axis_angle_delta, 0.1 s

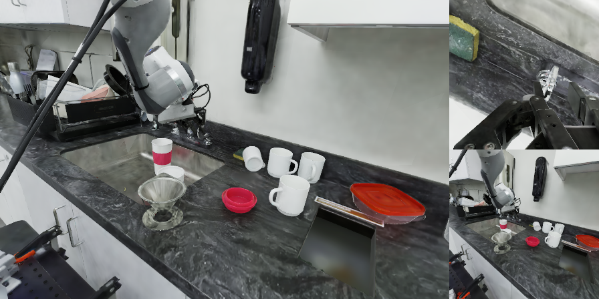R 716 70 101, 58 -11 -81, -29 90 -33, 30. Camera 29 -464 378, 80 47 -38, 53 -84 9

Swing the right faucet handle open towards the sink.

position: -0.8 0.3 -0.2; rotation: -0.43 0.13 -0.89 1.6
